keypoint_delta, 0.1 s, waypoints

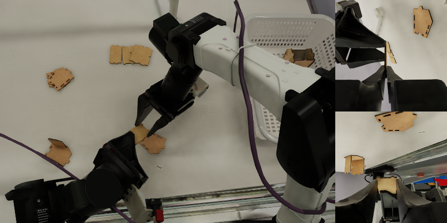R 8 616 209, -32 88 -35, 73 -1 -68, 32. L -25 602 173, 59 49 64, -34 87 -36, 2. Camera 719, 8 93 37, 100 -9 0

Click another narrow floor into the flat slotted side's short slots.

R500499500486500510510500487 L500500499504497499502505496
